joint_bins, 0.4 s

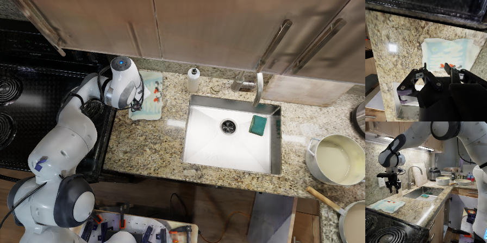R joints 27 32 -32 -95 20 122 72, 675 5 146, -1 0 -100, 99 13 -1, 60. Camera 294 -253 1131, 30 3 -95, 12 -99 0

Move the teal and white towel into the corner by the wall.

127 128 129 129 128 128 128 174
